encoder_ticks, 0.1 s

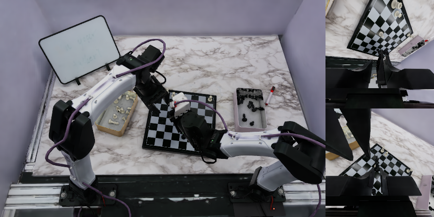R joints 59 85 34 30 32 0, 276 -18 113, 86 40 -33, 47 -86 19, 19. L joints -36 104 93 -64 10 -69, 280 36 160, 11 -28 -95, 54 -79 30, 38. Camera -169 45 953, 48 -1 -88, -2 -100 1
2721,3017,2436,2384,2409,2047,19,1643,3227,3111,1321,2163,1258,38

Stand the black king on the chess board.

2747,3039,2417,2473,2409,1999,0,1643,3224,3111,1320,2161,1258,39
